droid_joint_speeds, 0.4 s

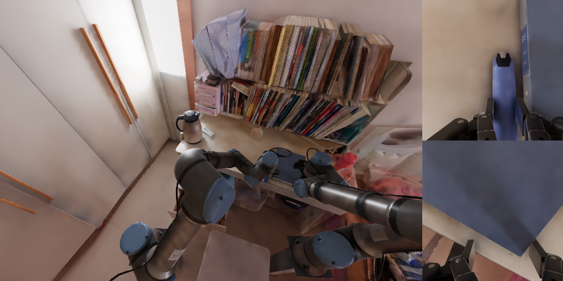R joints -74 -86 -145 -42 87 1, 334 -445 15, -2 -7 -100, 25 -97 6, 62. L joints -137 -130 -91 -26 94 -29, 431 -259 27, 31 -25 -92, -35 -93 13, 27. Camera -122 73 941, 67 4 -75, 5 -100 0

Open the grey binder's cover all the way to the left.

[0.02, 0.00, 0.00, -0.01, 0.00, 0.02, 0.29, -0.01, -0.01, 0.01, -0.01, 0.00, -0.01, 1.00]
